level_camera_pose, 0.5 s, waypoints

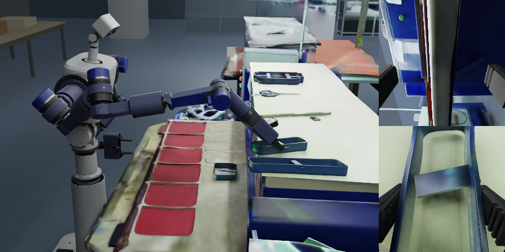R 276 540 1312, 67 71 20, 28 0 -96, 54. L -334 971 2315, 99 1 -12, -1 100 0, 68. Base. Head -3 48. Camera 993, 0 34 94, 100 0 0
R569635578567571520528500404054 L417743829599501488499600500068 B500500500 E500500

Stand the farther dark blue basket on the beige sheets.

R569627578567571520528500404013 L417743829599501488499600500069
